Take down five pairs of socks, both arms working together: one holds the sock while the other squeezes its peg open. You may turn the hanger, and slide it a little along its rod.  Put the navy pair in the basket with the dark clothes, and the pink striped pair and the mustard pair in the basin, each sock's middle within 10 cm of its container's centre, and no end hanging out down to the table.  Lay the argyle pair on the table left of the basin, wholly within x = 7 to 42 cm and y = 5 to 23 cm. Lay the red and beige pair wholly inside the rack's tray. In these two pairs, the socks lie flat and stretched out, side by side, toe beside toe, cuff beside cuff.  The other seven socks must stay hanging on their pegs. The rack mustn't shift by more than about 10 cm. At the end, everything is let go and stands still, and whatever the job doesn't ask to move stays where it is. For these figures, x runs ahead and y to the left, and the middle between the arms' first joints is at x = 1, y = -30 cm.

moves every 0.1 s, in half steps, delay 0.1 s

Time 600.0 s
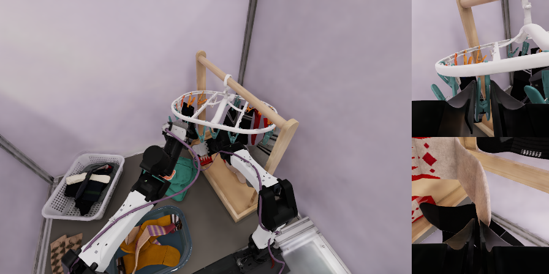C547 R511672406460562567470421554004 L486611373533467588594519472017

R508496501
R501496498
R495496496
R495496496
R497496497
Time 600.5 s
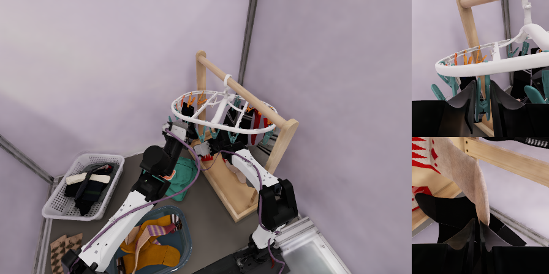C547 R513672407462562568468422553004 L486611373533467588594519472017

R497496497
R497496497
R497498497
hold
R496502498
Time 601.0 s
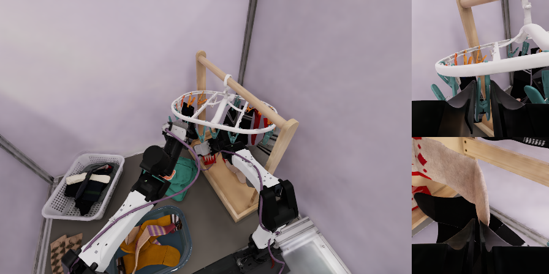C547 R513671407461561569468421552004 L486611373533467588594519472017

R496506498
R498506499
R498506499
R498504499
hold
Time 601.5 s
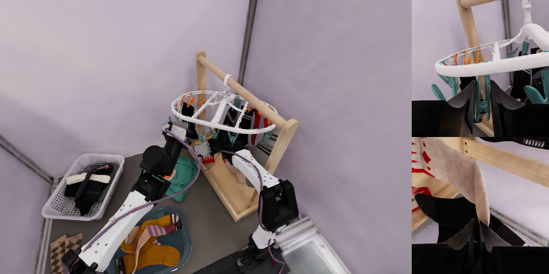C547 R513671406461562568468421553004 L486611373533467588594519472017

hold
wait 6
R501504513501504498497
R503508525501506498497
R503508525501506498497
R501512533499508497497
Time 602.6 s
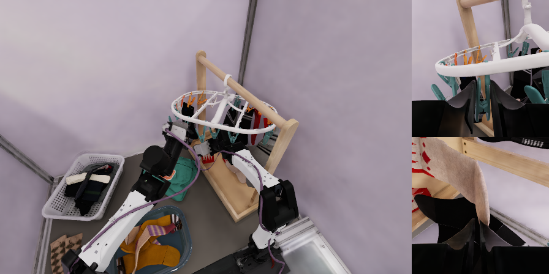C547 R512672407460561568469421553004 L486611373533467588594519472017

R504508536499510497497
R505502541501512498497
R507494535503510499497
R508490534504510500497
R510490534505510498497
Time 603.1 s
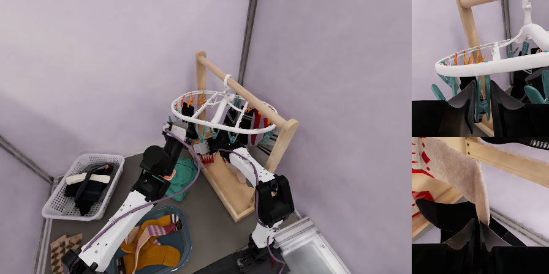C547 R512675410462563568470422555004 L486611373533467588594519472017

R508492538505512498497
R509492541505512498497
R509494536505512498497
R509490530505510498497
R509488525505508498497
